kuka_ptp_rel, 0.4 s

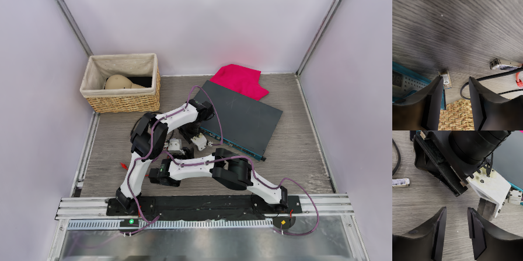R joints 79 134 100 -70 78 85, 231 63 80, 95 -23 -21, -15 -93 33, 28. L joints -42 129 100 -67 -12 100, 355 84 23, 6 22 -97, -62 78 14, 35. Camera -174 6 951, 50 2 -87, -1 -100 -3

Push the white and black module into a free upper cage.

R: PTP_REL {A1 -0.04, A2 0.19, A3 0.33, A4 -0.80, A5 0.19, A6 1.11}
R: GRIP(28.4)
L: PTP_REL {A1 -0.06, A2 0.09, A3 0.13, A4 -0.33, A5 0.03, A6 -0.03}
L: GRIP(35.8)
